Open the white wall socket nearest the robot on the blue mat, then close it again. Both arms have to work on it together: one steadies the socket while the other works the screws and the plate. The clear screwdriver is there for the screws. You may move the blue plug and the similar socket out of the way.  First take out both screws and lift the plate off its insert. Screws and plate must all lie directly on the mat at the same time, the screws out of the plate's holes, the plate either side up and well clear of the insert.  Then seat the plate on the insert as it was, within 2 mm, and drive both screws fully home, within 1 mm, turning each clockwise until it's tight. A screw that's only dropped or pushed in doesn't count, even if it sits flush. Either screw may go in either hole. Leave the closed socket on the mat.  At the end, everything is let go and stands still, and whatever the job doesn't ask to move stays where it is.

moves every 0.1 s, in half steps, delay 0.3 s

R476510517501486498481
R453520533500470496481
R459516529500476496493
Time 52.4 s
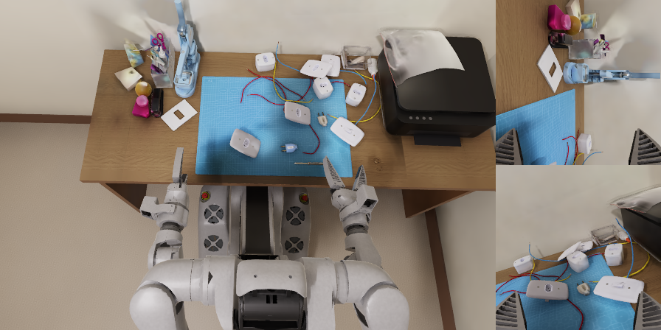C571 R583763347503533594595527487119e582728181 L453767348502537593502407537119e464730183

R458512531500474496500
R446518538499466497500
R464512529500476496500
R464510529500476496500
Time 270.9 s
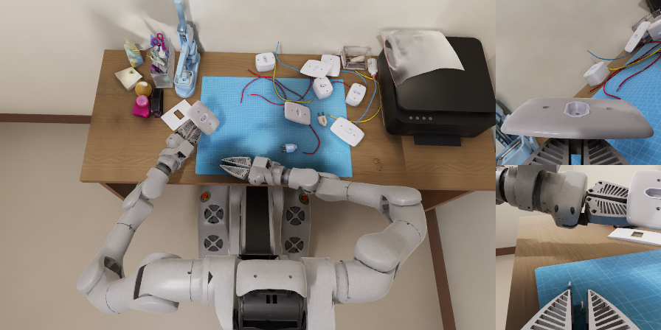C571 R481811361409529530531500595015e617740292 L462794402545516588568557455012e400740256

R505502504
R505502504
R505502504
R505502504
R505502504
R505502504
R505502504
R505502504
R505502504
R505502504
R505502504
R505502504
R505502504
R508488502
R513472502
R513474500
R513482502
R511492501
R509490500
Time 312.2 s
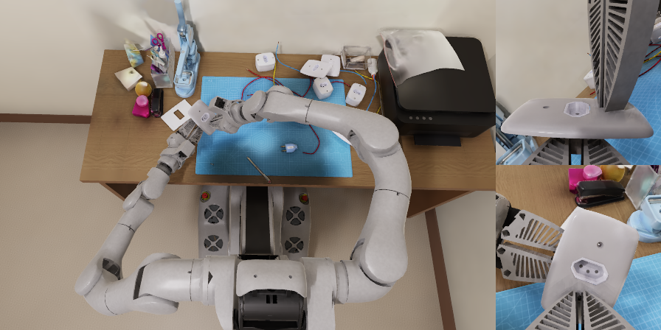C571 R472788392448582526529488595004e585702331 L464792402545517588568557455012e400739255

R500500500494510504500
R500500500482528509500
R500502500473544514500
R501504498468548516500
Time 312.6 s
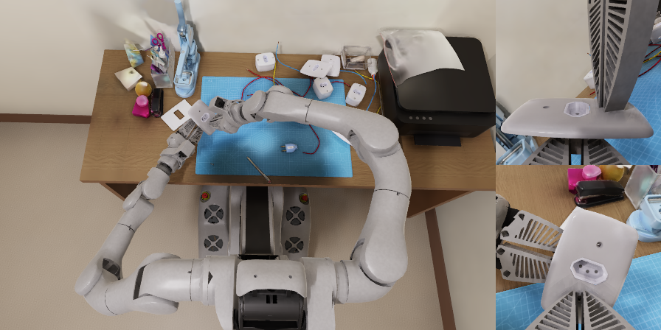C571 R472788392449582526530489595004e585702331 L464792402545517588568557455012e400739255

R503506499468548516500
R503506499468550516500
R501506498468550516500
R500506500482528509500
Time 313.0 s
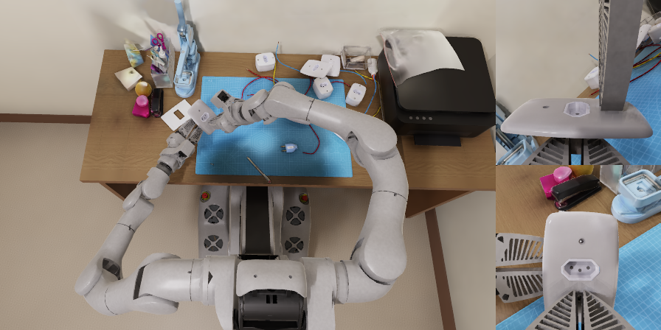C571 R472788392449582526557510581004e584708330 L463792402545516588568558455012e400739255

R502504501494508504500
hold
hold
hold
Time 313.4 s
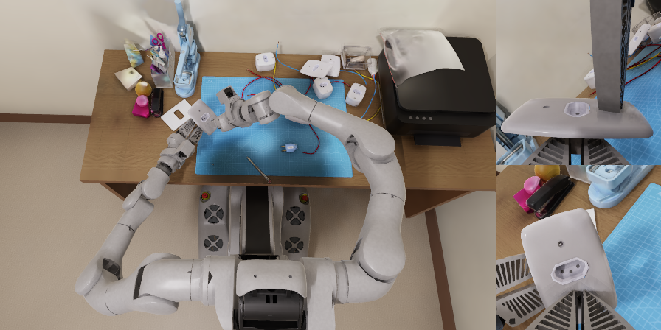C571 R471788392449582526574527562004e584713328 L463792402545516588568557455012e400739255

hold
hold
hold
R500500500500500500514
R500500500500500500510
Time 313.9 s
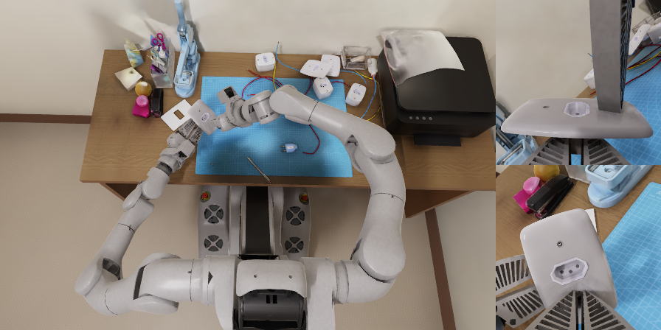C571 R472788392448582526574528561004e584713328 L463792402545516588568557455012e400739255

hold
R495500496
R495500496
R497500496
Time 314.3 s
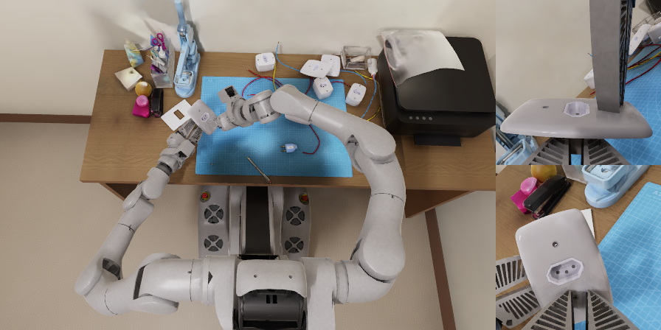C571 R472788393449582526575527561013e584713328 L463792402545516588568557455012e400739255

R497500496
R497500496
R497500496
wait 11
R511484492
R520466485
R533462474511496505500
R538464463521492512500
R532494457525490517500
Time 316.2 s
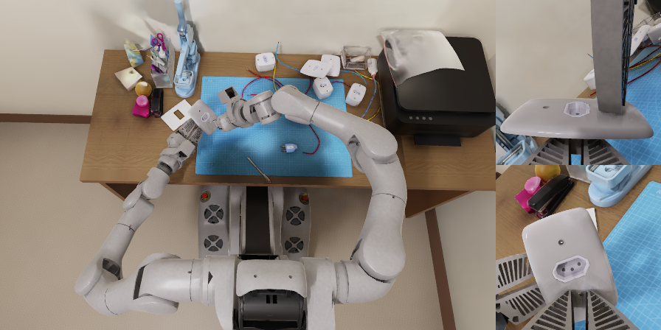C571 R473786391448582525574528561013e587714327 L464792402545516588568557455012e400739255

R521516457526488519500
R512530452524488518500
R510540452523488518500
R506542452524488520500
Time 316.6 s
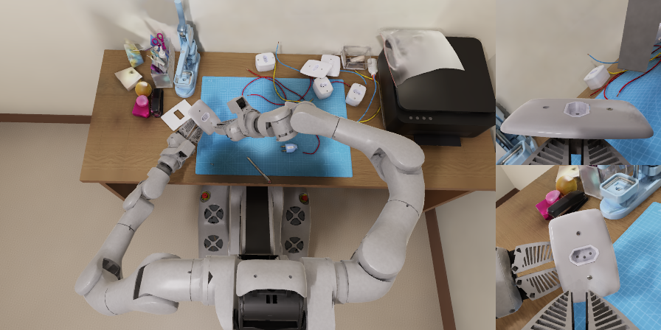C571 R477781383438571533566524571013e603717320 L464792402545516588568557455012e400739255

R507542452524488520500
R506544450523488518500
R505542453523490518500
R503542453524488520500
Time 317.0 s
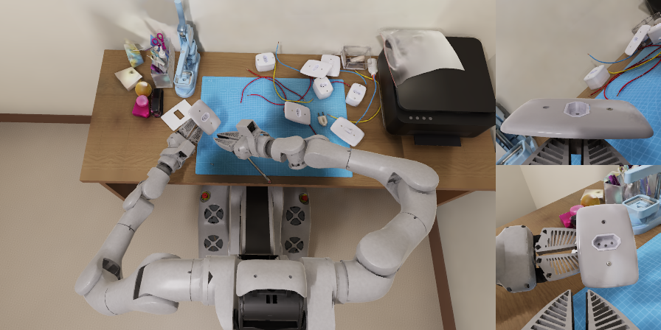C571 R477785376427556539557518580013e616726307 L464792402545516588568557455012e400739255

R506546454524488520500
R505552462519490516500
R500552469514492511500
R494544475512494508500
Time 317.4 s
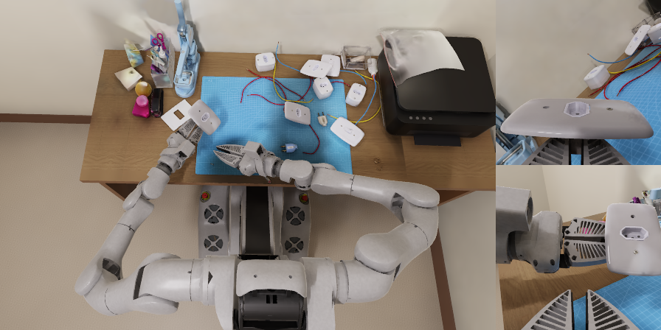C571 R477792366415535540545508589013e621736292 L464792402545516588568557455012e400739255

R495530482506496505500
R496526489503498504500
R496526494504498502500
R495524491
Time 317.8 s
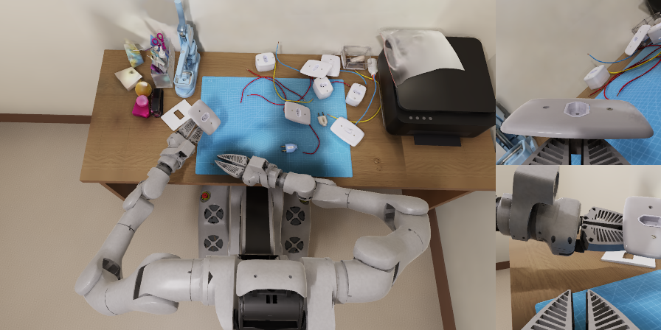C571 R477800361411524538540502592013e619743286 L464792402545516588568557455012e400739255

R496520494502498501500
R496516494
R497516496
R497516496
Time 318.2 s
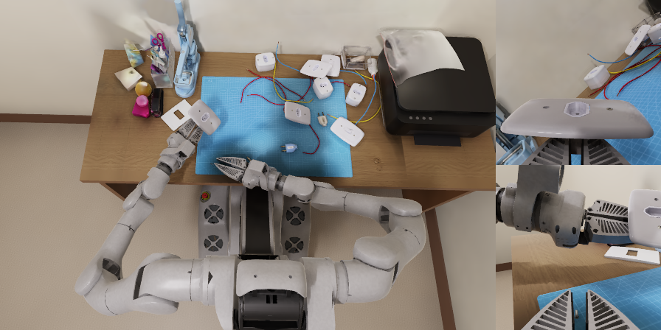C571 R476804360410522538539500592013e616746285 L464792402545516588568557455012e400739255

R497516496
R497514496
R497508496
R498504495
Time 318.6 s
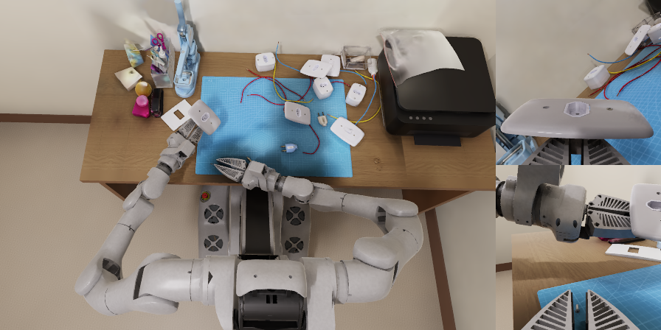C571 R476807360410521538539500592013e615748285 L464792402545516588568557455012e400739255

R500504496
R500504496
R499504497
hold
hold
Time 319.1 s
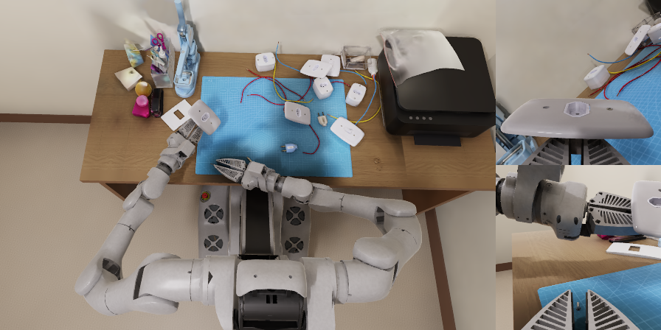C571 R476808359410521537538500592013e614748285 L464792402545516588568557455012e400739255

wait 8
R494504504502500501500
R488506507
R488506503
R490504502
R491504505
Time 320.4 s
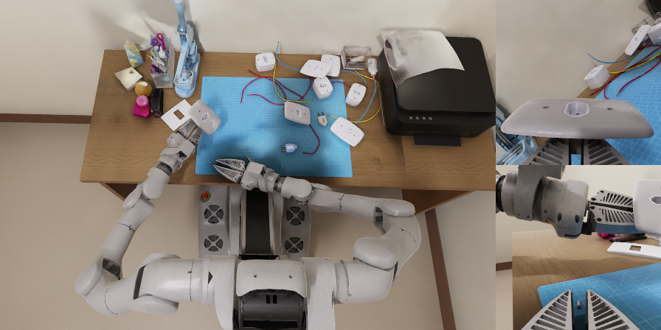C571 R475809360410521537538499592013e613749285 L464792402545516588568557455012e400739255

R488504506501500503500
R491502505
R495504502
R496504503
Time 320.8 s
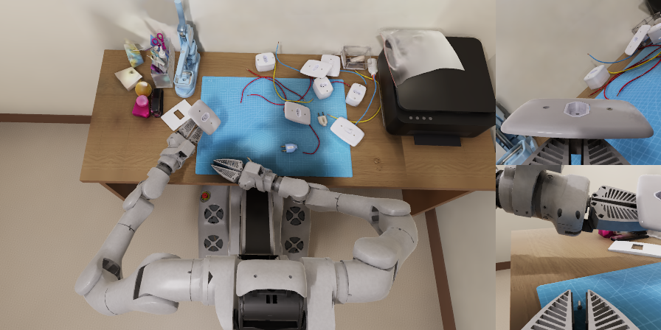C571 R473810360410521537538499592013e611750286 L464792402545516588568557455012e400739255

R499502502
R499502502
R499504502
R500504500
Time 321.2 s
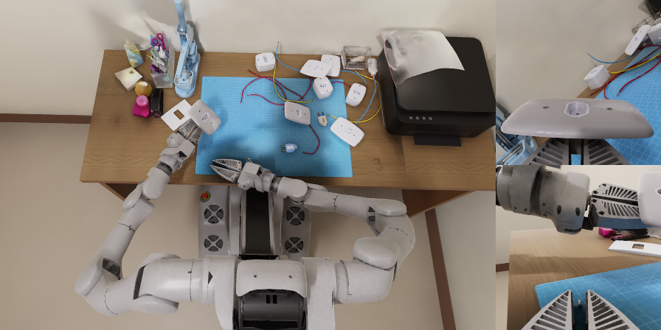C571 R472811360409520538538499592013e609751286 L464792402545516588568557455012e400739255

R502504501
hold
hold
hold
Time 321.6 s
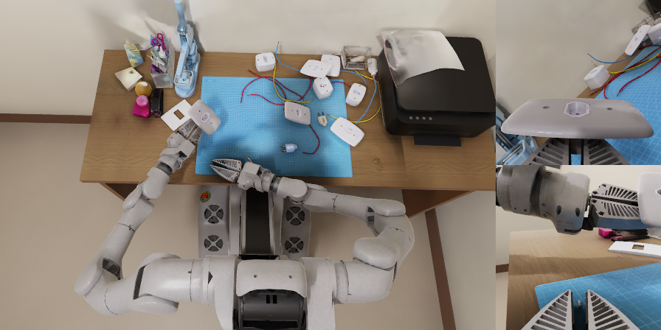C571 R472811361409519538538499592013e608752286 L464792402545516588568557455012e400739255

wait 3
R500502500500502500495
R500502500500502500495
R499502497498500499495
R500502496500498500495
hold
hold
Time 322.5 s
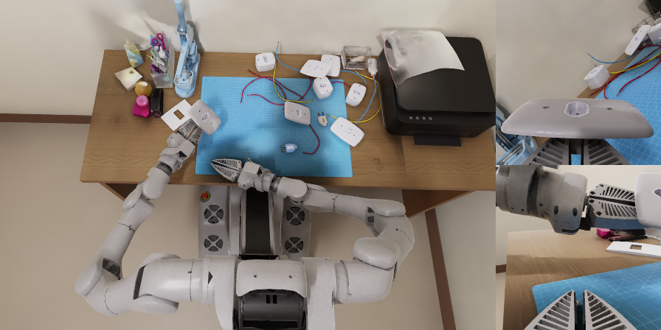C571 R472811361410519538539499592006e608752285 L464792402545516588568557455012e400739255

hold
R500502500500500500509
hold
hold
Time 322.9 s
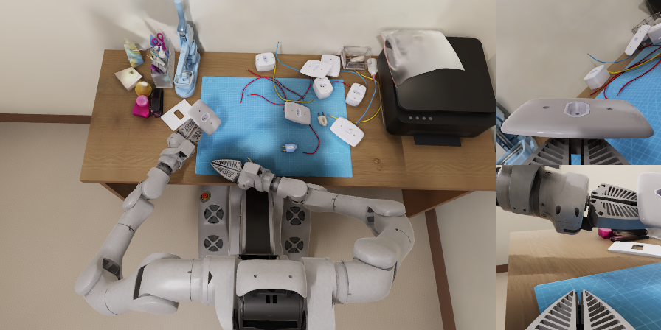C571 R472811361409519538538499592004e608752286 L464792402545516588568557455012e400739255

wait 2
R501498498
R501496498
R501492498
R500488500
R499488502
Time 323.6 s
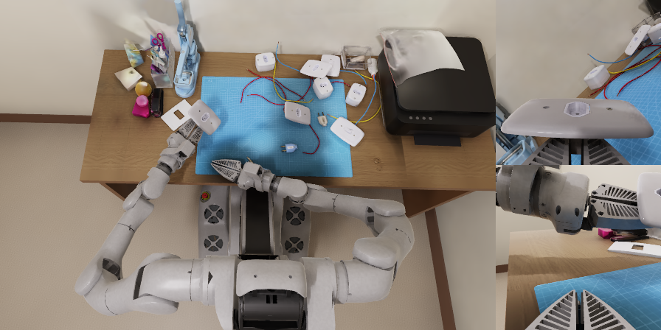C571 R472811361409519538538499592004e608752286 L464792402545516588568557455012e400739255

R499490502
R499492502
R499492502
R499492502
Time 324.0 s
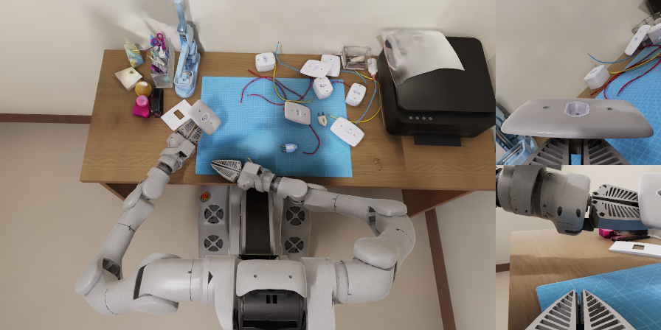C571 R472811360409520537538499592004e609751286 L464792402545516588568557455012e400739255

R499494502
R499496502
R500496500
hold
hold
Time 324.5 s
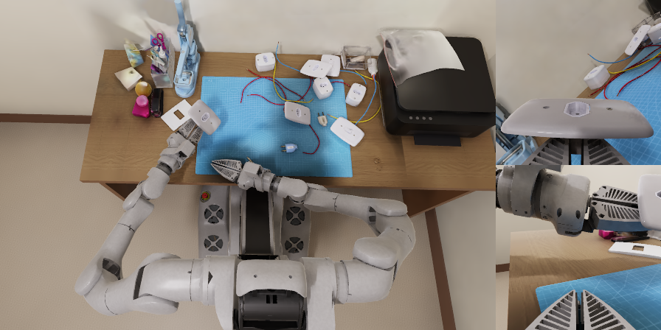C571 R472810360409520537538499592004e609751286 L464792402545516588568557455012e400739255

hold
R507492503
R515484505
R529472509
R539464512
R543442530496502489500
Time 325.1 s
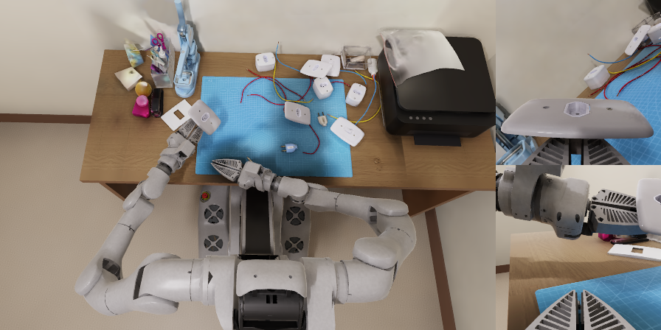C571 R473809361409519538538499592004e611750286 L464792402545516588568557455012e400739255

R542424542494502480500
R519420553494502471500
R499428562495504464500
R482426560496502462500
